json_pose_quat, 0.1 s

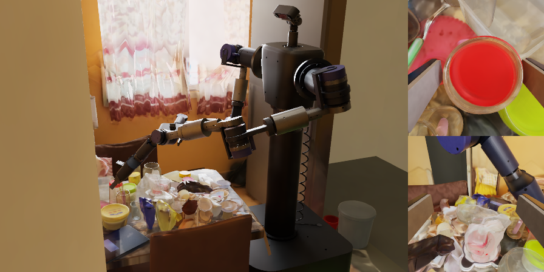R 520 -51 251, 47 88 -7, 88 -47 0, 78. L 773 -10 111, 52 -39 -76, -59 -81 1, 66. Camera 978 1677 932, -32 -88 -34, -94 34 0
{"right": {"position": [0.520, -0.051, 0.251], "rotation": [0.350, -0.627, -0.376, -0.585], "gripper": 0.078}, "left": {"position": [0.773, -0.010, 0.111], "rotation": [0.110, 0.892, -0.290, 0.329], "gripper": 0.066}}

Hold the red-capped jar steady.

{"left": {"position": [0.774, -0.010, 0.116], "gripper": 0.061}}
